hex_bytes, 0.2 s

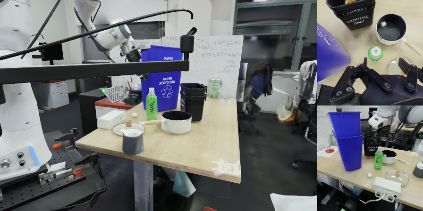R -73 177 1096, 46 89 -4, -15 3 -99, 80. Camera 434, 0 29 96, 100 -1 0

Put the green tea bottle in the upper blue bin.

7E97F58A780080A7B91A6
